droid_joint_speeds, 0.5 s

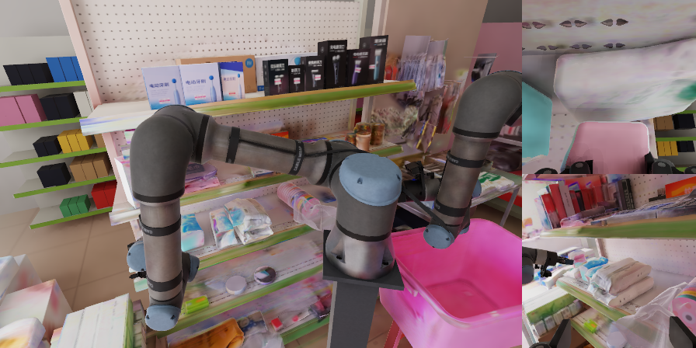R joints -36 -161 -109 77 126 4, 358 227 -330, -1 99 -17, 98 -3 -20, 85. L joints 17 -164 -97 22 33 -124, 152 1007 -479, 71 52 -47, -58 82 2, 39. Camera -504 397 146, 88 22 -43, 23 -97 -5

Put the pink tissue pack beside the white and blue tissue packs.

[0.00, 0.00, 0.00, 0.00, 0.00, 0.00, 0.03, 0.00, -0.01, 0.00, 0.01, 0.00, 0.00, 0.09]
